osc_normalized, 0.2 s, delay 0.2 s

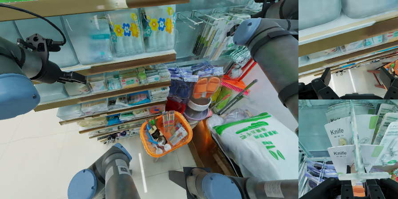R 688 -423 1343, 73 17 -66, 23 -97 0, 19. L 380 347 1271, 48 0 -88, -1 -100 -1, 88. Camera 70 7 1602, 56 2 -83, 3 -100 -1

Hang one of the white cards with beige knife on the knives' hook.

[0.002, 0.000, 0.000, 0.000, 0.006, 0.000, 0.09, 0.000, 0.000, 0.000, 0.000, 0.000, 0.000, -1.00]
